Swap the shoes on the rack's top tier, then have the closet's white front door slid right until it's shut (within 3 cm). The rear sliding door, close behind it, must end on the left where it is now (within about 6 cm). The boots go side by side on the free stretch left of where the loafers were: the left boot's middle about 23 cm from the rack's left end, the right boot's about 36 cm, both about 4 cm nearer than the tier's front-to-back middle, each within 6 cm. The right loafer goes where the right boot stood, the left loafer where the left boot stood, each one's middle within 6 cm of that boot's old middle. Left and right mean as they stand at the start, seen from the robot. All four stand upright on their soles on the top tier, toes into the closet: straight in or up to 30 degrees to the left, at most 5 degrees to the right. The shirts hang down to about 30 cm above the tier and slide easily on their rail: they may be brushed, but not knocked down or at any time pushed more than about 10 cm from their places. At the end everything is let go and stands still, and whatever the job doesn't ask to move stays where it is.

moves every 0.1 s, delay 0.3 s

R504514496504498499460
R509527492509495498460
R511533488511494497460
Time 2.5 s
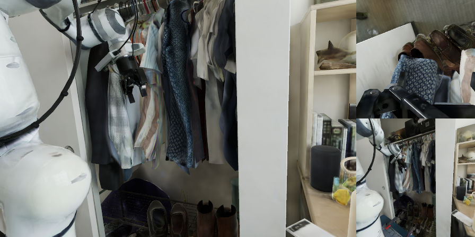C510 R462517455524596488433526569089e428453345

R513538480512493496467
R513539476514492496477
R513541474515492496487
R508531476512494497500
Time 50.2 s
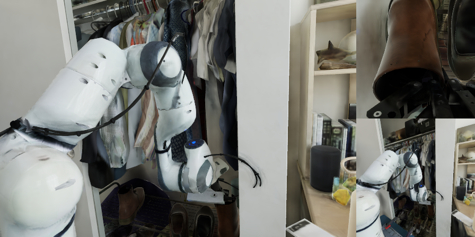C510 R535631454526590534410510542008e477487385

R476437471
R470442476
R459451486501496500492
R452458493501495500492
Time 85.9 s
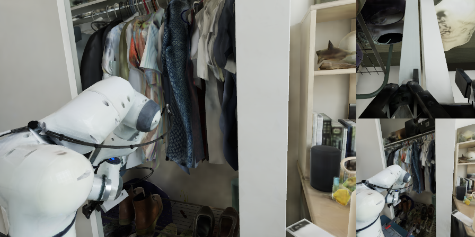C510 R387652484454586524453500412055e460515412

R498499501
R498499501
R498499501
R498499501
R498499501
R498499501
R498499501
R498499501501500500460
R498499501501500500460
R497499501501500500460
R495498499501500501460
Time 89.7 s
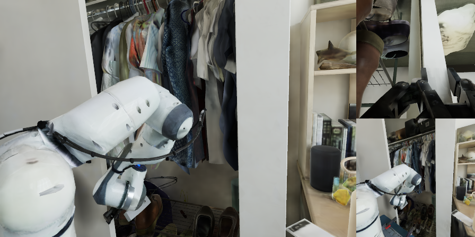C510 R413652471451583526453500412034e485516397

R566499472498500496490
R570499470498501496490
R573499469499501496490
R575499468499501496490
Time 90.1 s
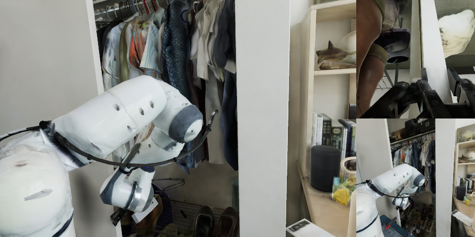C510 R423652466451583526453500412034e492516389

R567499471499501496490
R568499471499501496490e528496444
R569499471499501497490e526498442
R570499470
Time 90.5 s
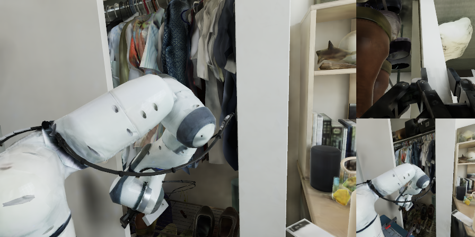C510 R433652462451584525453499412034e499516380

R562500474
R563500473
R564500473500501497490
R566500472
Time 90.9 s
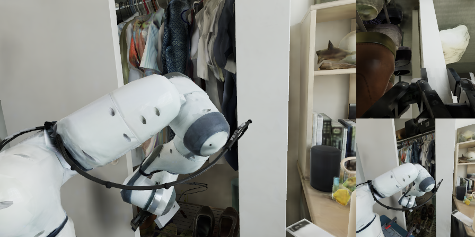C510 R447652455452584524453499412034e505516367

R558500476
R561500474
R564500473
R564500473
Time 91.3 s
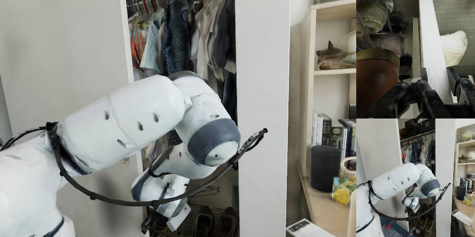C510 R458652450452584524453499412034e509517357

R566500472
R565500473
R557500477
R552500479
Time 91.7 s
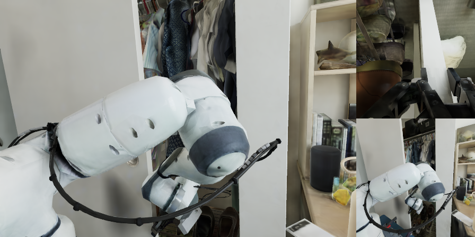C510 R468652446452584524453499412034e511517348

R546500481
R541500484
R536500486
R527500490
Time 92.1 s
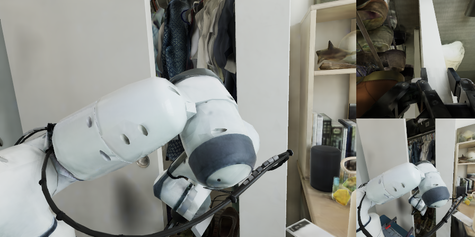C510 R479652440453585524453499412034e512517340

R520500493
R515500496
R511500497
R508500499
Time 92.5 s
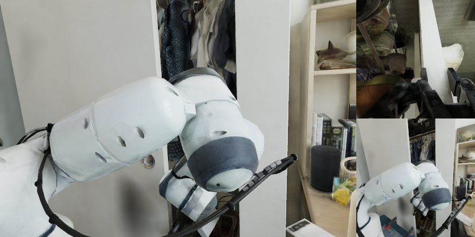C510 R484652438453585524453499412034e512517337

R507500499
R507500499
R507500499
R507500499
R507500499
R507500499
R507500499
R507500499
R507500499
R507500499
R507500499
R507500499
R507500499
R507500499
R507500499501500499514
R507500499501500499513
R507500499501500499513
R506500498501500499507
R502499495
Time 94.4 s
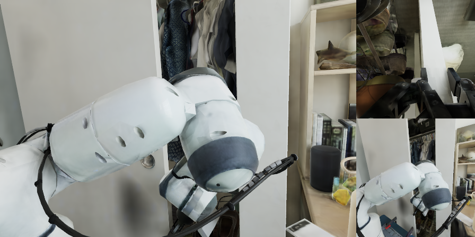C510 R485652438453585524453499412037e512517337

R501499494
R501499494
R501499495
R501499495
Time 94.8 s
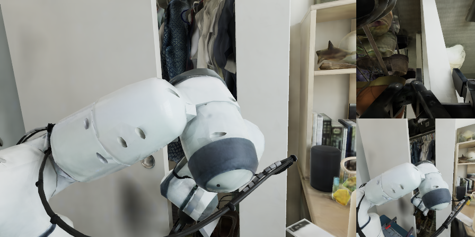C510 R486652439454585524452499412047e512518337

R499499496
R497499497
R508496491
R520493485
R522488478499500496500
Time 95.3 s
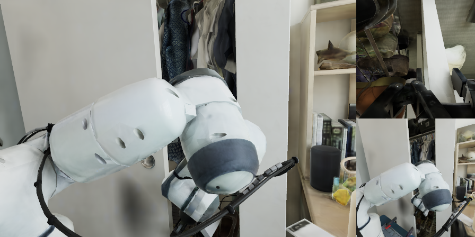C510 R487652438454585525452500412047e512518336

R519484473497500493500
R508475463494499487500
R501467456491499481500
R497460447488501476500
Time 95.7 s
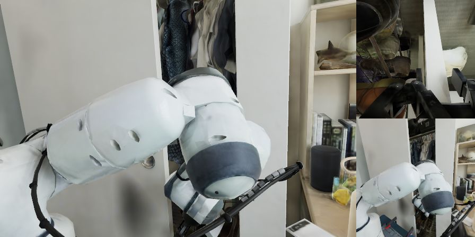C510 R492652435455585527451502413047e511516333

R496457439486502473500
R493453440486505472500
R491449445486508473500
R482447462489513477500
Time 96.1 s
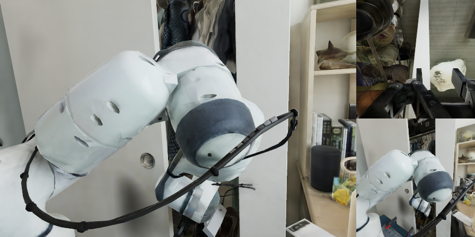C510 R492646428465590526452507412047e508506331

R476445478492517481500
R472451497496519488500
R471458509499520493500
R474467513500519496500
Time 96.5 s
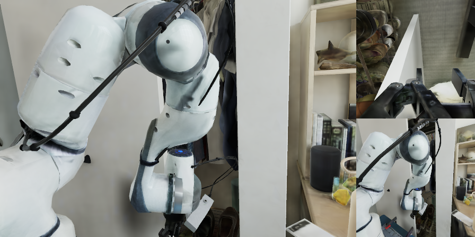C510 R486637413485597517449508414047e492480345

R474474516501520499500
R472477520502521501500
R473480521503520501500
R471480523503520501500
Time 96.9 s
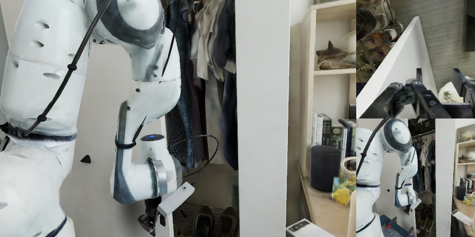C510 R474625415495598517435510424047e472466355

R470480524503520501500e463487509
R469479526503520501500e463487506
R468479525502519501500
R468479525502518501500
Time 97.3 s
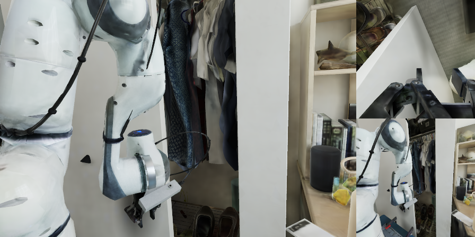C510 R463621421493598521423508437047e464463359

R467479525502517501500
R476483519502514500500
R473484518501514500500
R470484518500514500500
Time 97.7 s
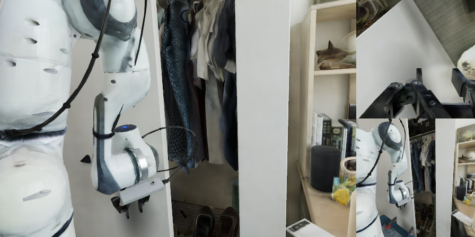C510 R451617428492597524413505451047e456461362

R464483520500515501500
R473485516500512499500
R474487514499512499500
R475488513498512499500
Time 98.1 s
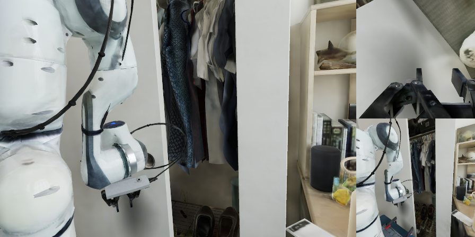C510 R441614433491596526408502461047e451459363

R470488515498513499500
R477490512498511498500
R476490513497510498500
R474489516497510498500
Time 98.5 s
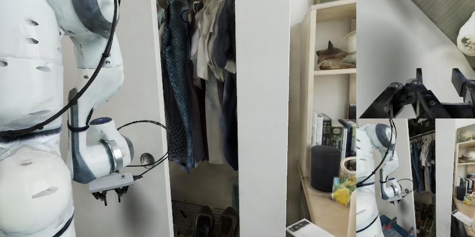C510 R429610438490596527405499469047e446458363

R468488520497511499500
R475489518498509499500
R471490519498509499500
R467490519497509500500
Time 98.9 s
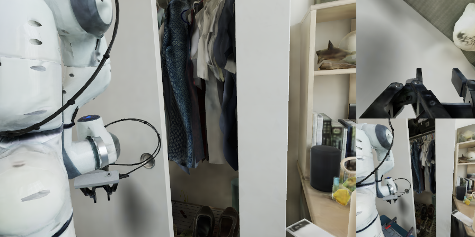C510 R419609440490596526403496476047e442458363

R468491517497508500500
R468492517497507500500
R469493516497507501500
R463493517496507502500
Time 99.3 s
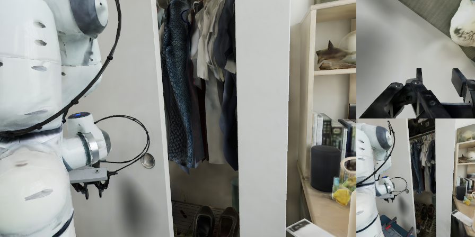C510 R410606443490596525402495482047e439457363

R457492519496508503500
R461493518496508503500
R458492519496508503500
R457492520496508503500
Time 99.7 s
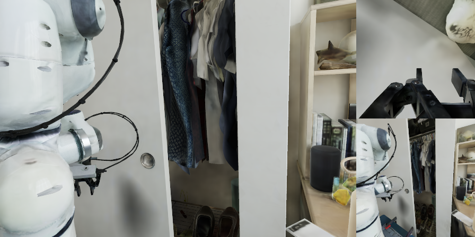C510 R401604446490597524401493485047e438458364

R453491522497509503500
R462492519497508502500
R461492519498508502500
R460491521498508502500
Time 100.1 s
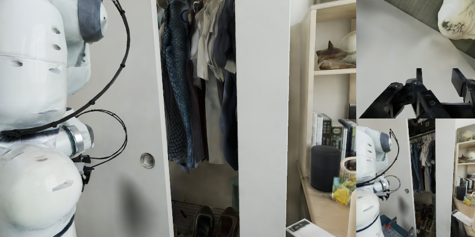C510 R389602450488596523401490490047e437459368

R456490523499508502500
R464492520499507501500
R463491521500507501500
R462490523500508501500
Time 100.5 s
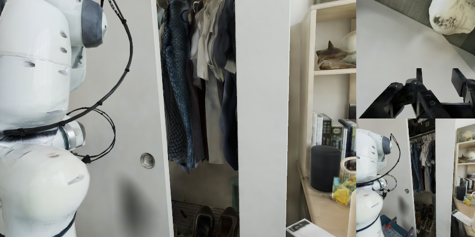C510 R377600454485596523401486496047e436460371

R458489526501508501500
R465491522500507501500
R464490523501508501500
R463490525502508501500
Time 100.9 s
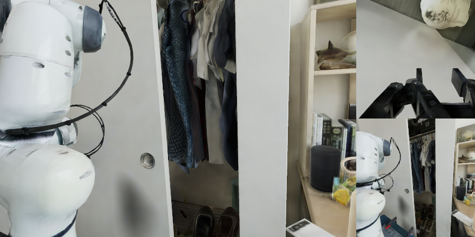C510 R368597458484596525401484499047e434462375

R459488528503509501500
R466490524503508500500
R465489525504508500500
R464488527505509500500
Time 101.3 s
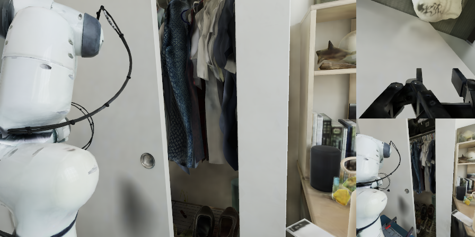C510 R356593463483594529402481504047e431464379

R461486530505510501500
R467488526504509500500
R467487528505509500500
R466487530506510500500
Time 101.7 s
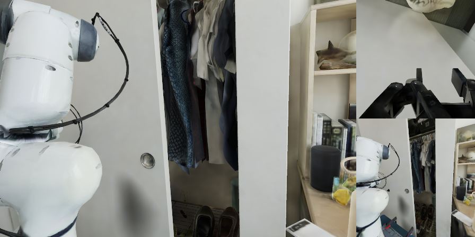C510 R346590469482592534403478509047e427466381

R462485533508511501500
R468488528506509501500
R466487528507510501500
R465486531507510500500
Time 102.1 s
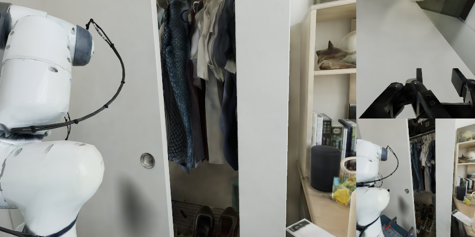C510 R337585475483590541404476513047e422468384

R462484534508511501500
R467487529507510501500
R466487529507510501500
R465487531508511501500
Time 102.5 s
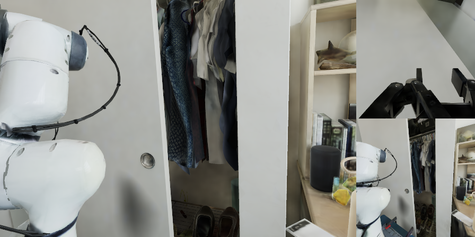C510 R330582481484587547405474517047e418470386

R461484534509512501500
R466487529507510501500
R464487529507510501500
R464486531508511502500
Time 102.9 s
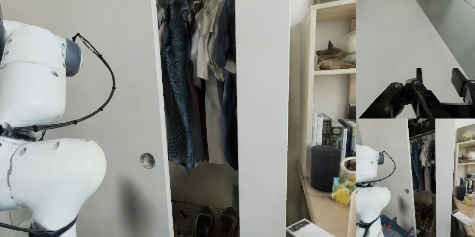C510 R320576488487582555407471522047e412474389

R461484534509512502500
R467488529507510502500
R465488529507510502500
R464487530508511502500
